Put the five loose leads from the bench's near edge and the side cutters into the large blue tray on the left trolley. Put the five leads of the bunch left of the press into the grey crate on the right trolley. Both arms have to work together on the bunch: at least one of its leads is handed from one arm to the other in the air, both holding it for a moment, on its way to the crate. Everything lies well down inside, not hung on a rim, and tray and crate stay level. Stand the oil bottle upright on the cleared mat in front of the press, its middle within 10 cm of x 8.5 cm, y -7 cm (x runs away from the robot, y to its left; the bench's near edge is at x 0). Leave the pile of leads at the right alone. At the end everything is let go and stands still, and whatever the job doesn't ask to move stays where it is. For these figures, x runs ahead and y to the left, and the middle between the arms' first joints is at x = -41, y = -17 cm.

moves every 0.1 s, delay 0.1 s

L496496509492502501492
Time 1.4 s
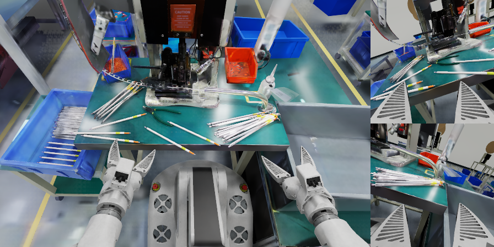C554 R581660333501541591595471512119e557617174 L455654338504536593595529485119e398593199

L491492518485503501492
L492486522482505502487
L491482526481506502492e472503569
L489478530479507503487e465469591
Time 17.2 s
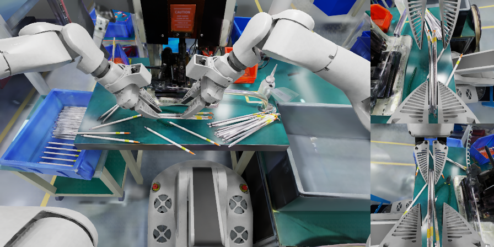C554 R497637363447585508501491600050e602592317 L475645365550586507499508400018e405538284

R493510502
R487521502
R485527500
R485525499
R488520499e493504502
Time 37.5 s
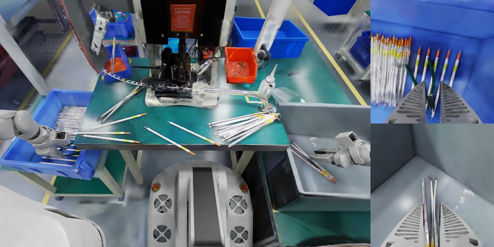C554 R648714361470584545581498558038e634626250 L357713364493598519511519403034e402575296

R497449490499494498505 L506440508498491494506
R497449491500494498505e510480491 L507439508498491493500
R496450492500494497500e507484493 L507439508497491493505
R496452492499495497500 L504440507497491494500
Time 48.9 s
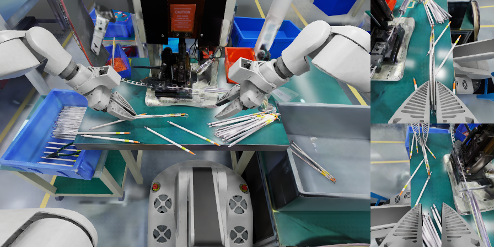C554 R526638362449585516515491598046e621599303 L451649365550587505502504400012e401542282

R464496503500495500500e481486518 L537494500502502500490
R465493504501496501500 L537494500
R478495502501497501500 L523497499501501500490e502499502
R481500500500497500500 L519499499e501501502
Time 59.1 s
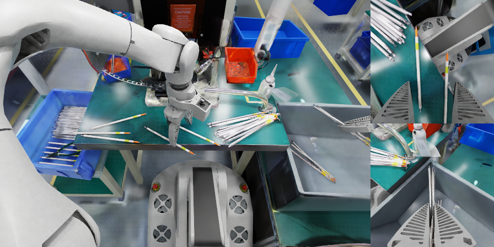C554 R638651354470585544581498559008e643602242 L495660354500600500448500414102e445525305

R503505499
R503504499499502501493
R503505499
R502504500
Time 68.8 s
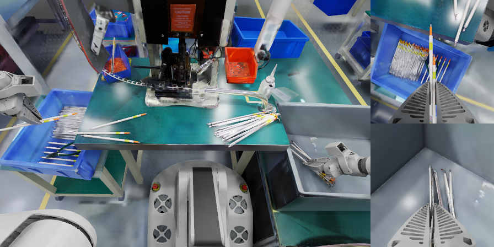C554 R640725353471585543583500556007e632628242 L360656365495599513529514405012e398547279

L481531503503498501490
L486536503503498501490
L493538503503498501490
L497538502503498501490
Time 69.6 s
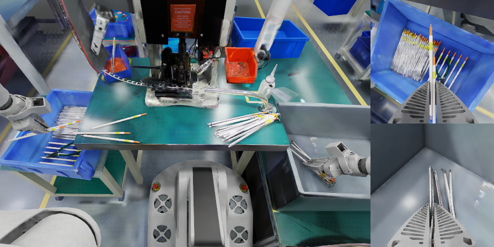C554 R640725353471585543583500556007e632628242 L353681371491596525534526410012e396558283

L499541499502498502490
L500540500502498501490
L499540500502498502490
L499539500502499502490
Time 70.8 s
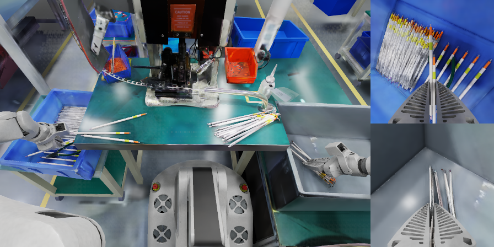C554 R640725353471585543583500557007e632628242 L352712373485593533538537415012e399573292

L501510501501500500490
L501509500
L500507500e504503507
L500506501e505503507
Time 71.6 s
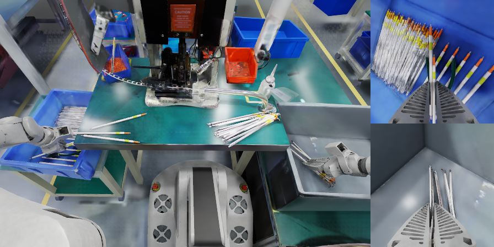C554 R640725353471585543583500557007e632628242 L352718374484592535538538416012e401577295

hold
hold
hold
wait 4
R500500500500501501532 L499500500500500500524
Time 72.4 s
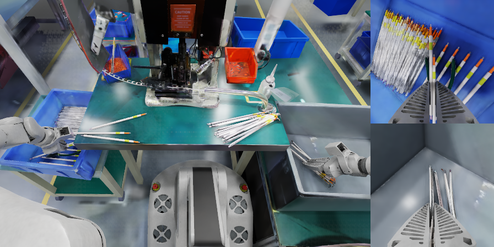C554 R640725353471585543583500557007e632628242 L352718374484592535538538416012e401577295

R500500500500501501532 L499500500500500500524
R500500500500501500524 L501500499500500500521
hold
hold
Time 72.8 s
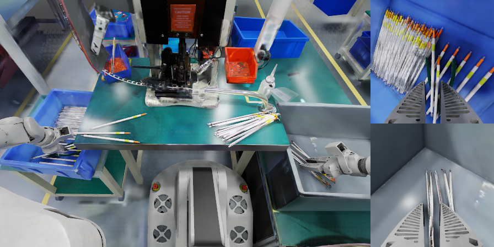C554 R639725354470585543583500556037e632628242 L352718374484592535538538416035e401577295

R501501499
hold
R500482499 L501483499498501498508
R499463499501500501500 L504465498495502496508
R497454496 L507448503494503494514
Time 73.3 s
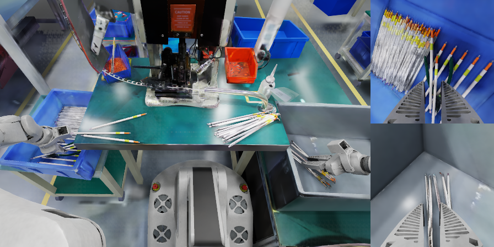C554 R640719355471584545583500555038e634626241 L352715372486594532538535414040e401574294

R495453491500499501500 L509441505494503494511
R494452491500499501506 L506438505494503494516
R493454489499499501506 L506437504494503494511
R493453491499499501506e504491494 L506438504494503494516
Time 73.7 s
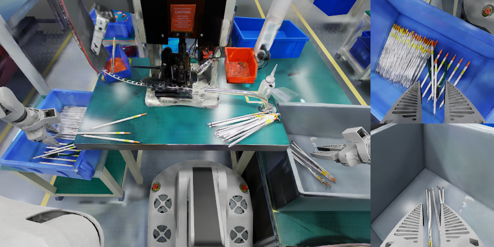C554 R640696355470582548584499555041e638619236 L355693371495598521538521410058e400564293

R493452493499499502500e503493497 L507438504493503494511
R495449495500499501500 L509441502493504494515
R496448496501499501500 L510445500493504495511e521501526
R496450496501499501505 L515457498494504496511
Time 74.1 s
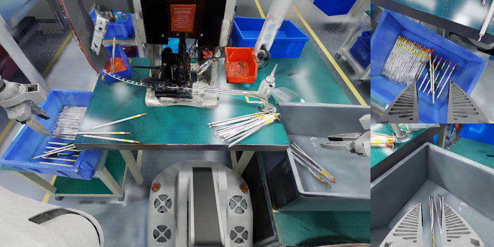C554 R638674354467581549583500556045e640614236 L359669370505599510536508407077e405559298

R497449497500500500505 L520467498495505498506
R496456498500500500505 L523477500497505499506
R495464500 L526479506500505499500
R496467501501499501500e505482504 L524487501499504499500
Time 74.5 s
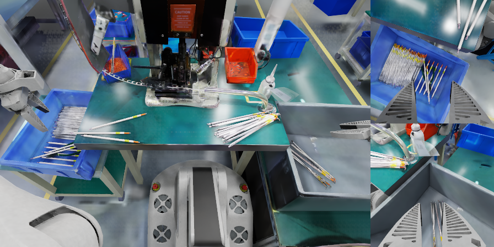C554 R637654353466580550583500555051e642609237 L366658368508600503531501405086e410554301

R497479501e504485500 L514491500
R493485502 L518496499500503501500e492484481
R489476508501500501500 L525498496500503502500e488481474
R490478508 L524497499
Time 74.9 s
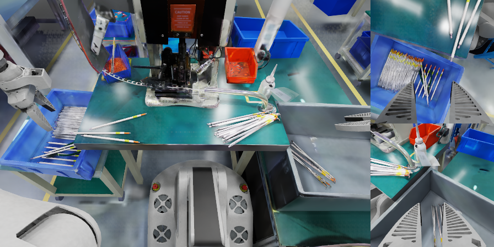C554 R634644355465579551583501556051e643603239 L373657367507600501527499404087e408547296

R486479512503499501500 L526496499501503500500
R481478517504499502500 L530499496500505501500
R478480521504499502500 L536497496500505501500
R477484522504499502500 L536497497500505502500e493492482
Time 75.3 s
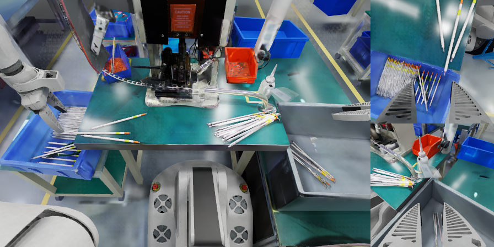C554 R628636360463576553583501556051e644601243 L384657365506600501522499402087e406541289

R476486524504498502500 L535497497500505502500e493496484
R476487524504498502500 L536501493500504501500
R477486525505499502500 L535500493500505501500
R476486525505499502500 L535499495500505502500
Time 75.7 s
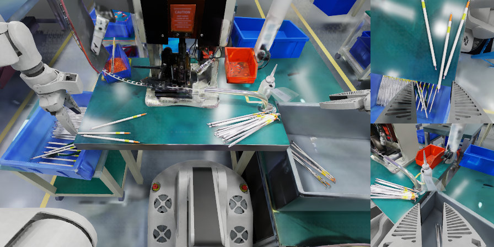C554 R620632368459573555582502558051e644598247 L397656364504600500517500401087e404539284

R476486525505499502500 L534500495500505502500
R477486526505499502500 L535501495499505502500
R477487525504499502500 L530506496499504501500
R477487525504499501500 L524513495500503501500e502502505
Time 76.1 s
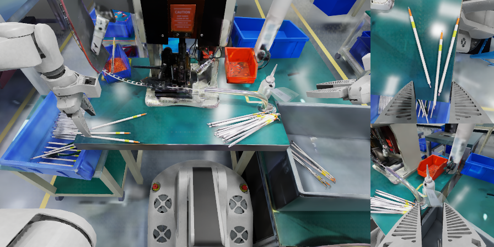C554 R610628377456567559581502559051e644595252 L410656362501600500510500401087e405536283

R477488527505499501500 L514511495e499504502
R475477531508499501500 L505505497
R484474524507499501500
R488480520506499501500
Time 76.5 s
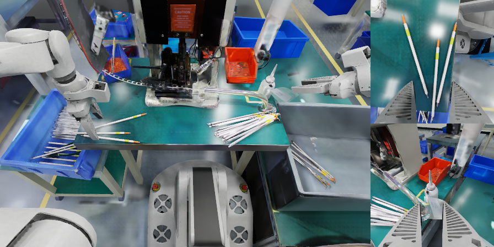C554 R600630387454565560581503559051e643595259 L416660360501600500508500400087e406536284

R488492518504499500500e498505514
R487494517503499500500e496511517
R490487515504499500500
R493491512503500500500
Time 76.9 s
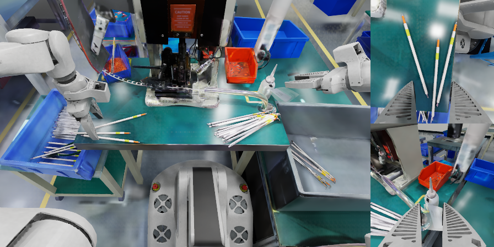C554 R596631391453564561580502560051e643597263 L416660360501600500507500400087e406536284

R495500509e492519513
R495502507e491522514
R491501505
R493500504
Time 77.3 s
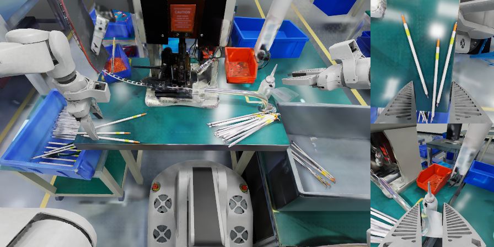C554 R594630395454563562580500559051e640603268 L416660360501600500507500400087e406536284

R496501504
R497502504e493513508
R498502504e492514508
R493501502
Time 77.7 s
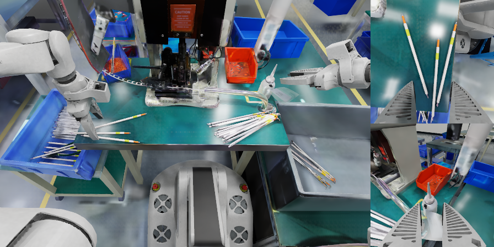C554 R593631397453563563580500559051e639606271 L416660360501600500507500400087e406536284

R496499502
R499499501
hold
hold
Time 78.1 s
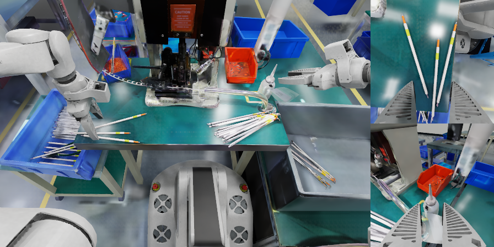C554 R592631398453562563580501560051e638608272 L416660360501600500507500400087e406536284

L500502500
L500504501
L500505500
L500505500
L500505500
L500505500
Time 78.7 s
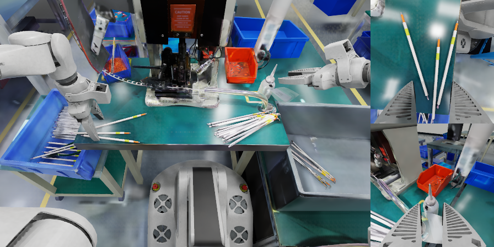C554 R592631398453562563580501560051e638608272 L416662360500600500507500400087e406537285

L499505500
L499505500
L500504500
L500503500
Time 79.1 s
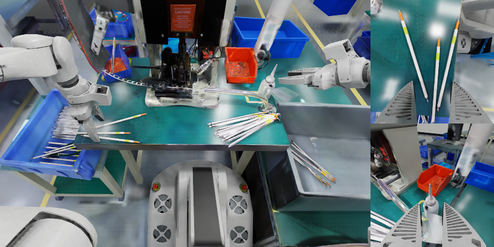C554 R592631398453562563580500560051e638608272 L416664360500600500507500400087e406538285

L500503500
L500504500
L500504500
L500504500
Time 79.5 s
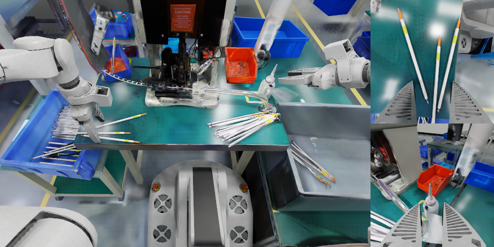C554 R592631398453562563580500560051e638608272 L416665360500600500507500400087e406538286

L500503500
L499503500
L500500500
hold
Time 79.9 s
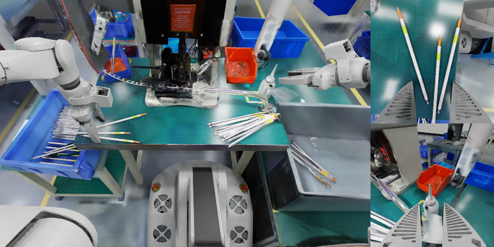C554 R592631398453562563580500560051e638608272 L416666361500600500507500400088e406538286

L500499500
L500498500
L500497499
L500498499
L500498499
L500498499
L500498499500500500476
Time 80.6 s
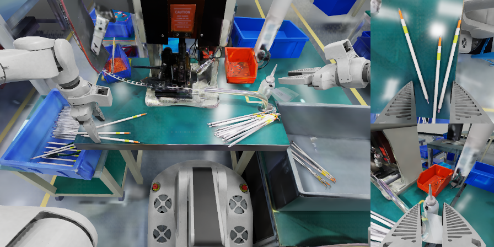C554 R592631398453562563580500560051e638608272 L416665361500600500507500400088e406538286

L500498499500500500476
L500499499500500500460
L500499499500500500460
L500499499500500500460
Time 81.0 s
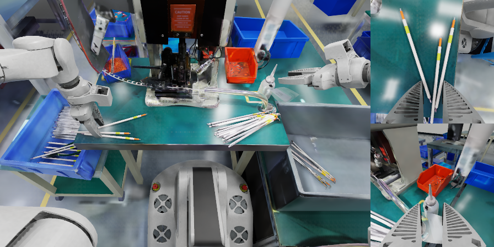C554 R592631398453562563580500560051e638608272 L417665361500600501507501400046e405538285

L500499500500500500479
L500500500499500500484
L500500500499500500484
L500500500500500500484
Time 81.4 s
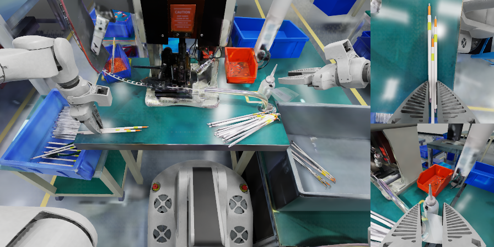C554 R592631398453562563580500560051e638608272 L416664361500600500507500400017e406538285

hold
hold
L501494500
L501488500
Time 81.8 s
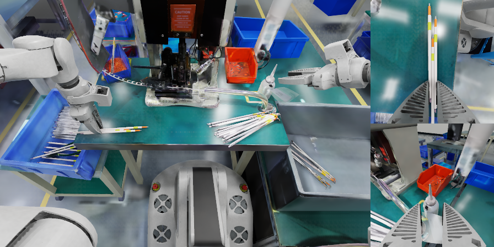C554 R592631398453562563580500560051e638608272 L416664360500600500507500400017e406537285

L501478500
L500472500
L500481501
L500493502
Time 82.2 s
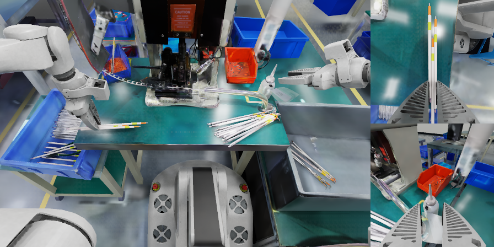C554 R592631398453562563580500560051e638608272 L416657360500600500507500400017e406535283

hold
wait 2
R494506506 L485499500501499500490
R488512513 L471499501501497500490
R486512518 L464498504502497500490
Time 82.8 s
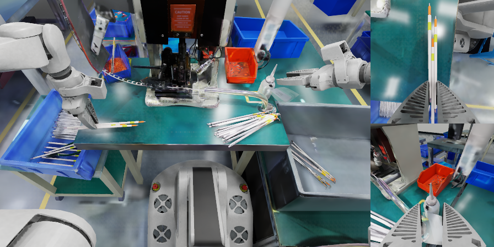C554 R591633398453563562580501560051e637609273 L415656360500600500508500400017e405535282

R487512521 L464498504502497501490
R488511519 L464498503502497501490
R490507516 L464498503502497501490e490511491
R493505513 L464498502502497501490e490511492
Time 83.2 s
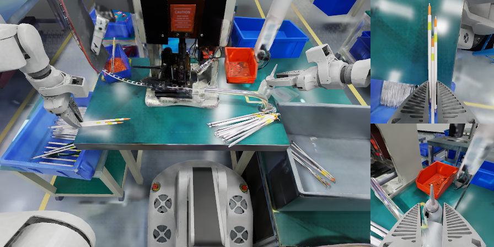C554 R585640405453563562580501560051e633613279 L398655362499600503513503401017e402538279

R494505511 L465501501502496500490
R497501508501500500460 L464501501502497500490
R500498504501500500460 L463500502502497501490
R501498502501500501468 L463500501502497501490
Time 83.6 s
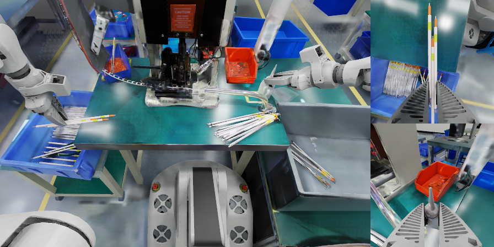C554 R583642408453563562580500560033e631615281 L384654363498600506517506402017e399541278

R500498502501500501468 L463501500501497501490
R501499501501500500468 L463501500501497501490
L463501500501497501490
R501485501 L464501500501497501490
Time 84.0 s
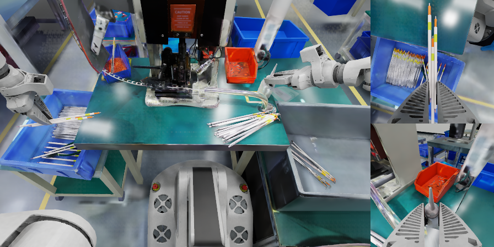C554 R583642408453562562580500560033e631614281 L370654364497600508522509403017e399544279

R500470501 L464502500501497500490
R499475500 L478503500
R498474500 L482506498501498501490
R498468499 L481506501
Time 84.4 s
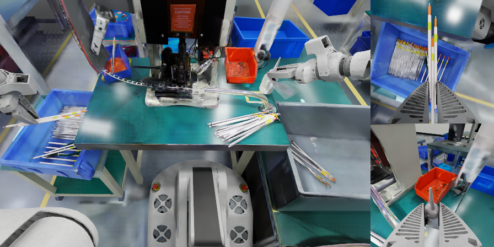C554 R583634409453562563580500560033e631611284 L358654365496599510525511404017e400546283

R499461500e504476511 L477506501502498501490
R500461500e504474511 L478512501502497501490
R504457503 L481516502502497501490
R501459502 L482518500501498501490
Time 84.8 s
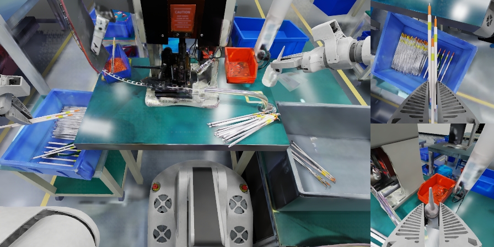C554 R583621408453562562579500561033e632604288 L350657366495599514528514405017e400549286

R500475501 L485524501502498501490
R501490501 L487532502504497502490
Re505492497 L493537501504497501490
Re506491496 L497538499503498501490
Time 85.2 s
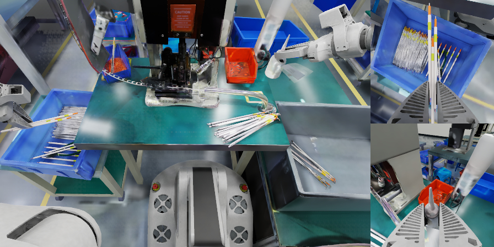C554 R582613408452562562579500561033e632599290 L345666368493598519531520407017e400555288

R504494503 L500538499503498501490
L501539499503498501490
L500539499503498502490
L500539499503497502490
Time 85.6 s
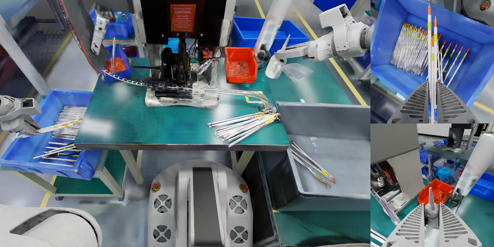C554 R583613409453562563580499560033e633598290 L345680370491597524533526409017e398560287

L501539499502497501490
Re505492496 L502539499502498501490
Re505492495 L501539498503498502490e499519504
R504495501 L501539498503498501490e500520504
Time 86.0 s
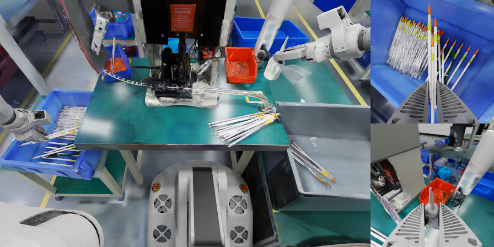C554 R583613408452562562579500561033e634597289 L345695371488595529535532412017e398566289

L501526496
R499502499 L499525493500499501490
R499503499 L501522501502499501490
R499502499 L501523499
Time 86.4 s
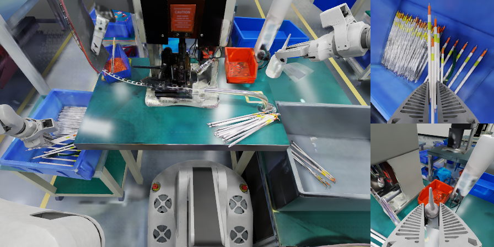C554 R583613408453562563580500560033e634596288 L346705372487594532537535414017e398571290

L499515498500499501490
L500513499501500501490
L501512500
Re503494498 L502513499501499500490
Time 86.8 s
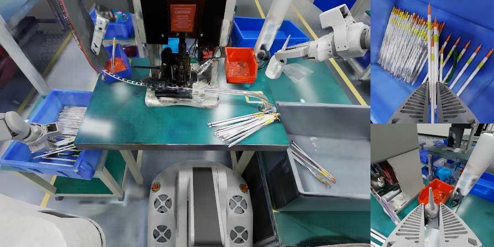C554 R583613408453562563580500560033e634595288 L345711372485593534537537415017e399575292

Re503494497 L501510500
R502495502 L500508499
L500506500
L501506501501500500490
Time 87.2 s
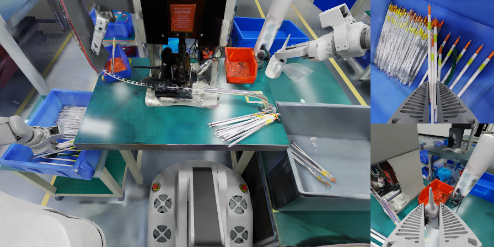C554 R583612408453562563580500561033e635594287 L346714372485593534538537415017e400577293

L501506501
R501502499 L501506501
L501504501
hold
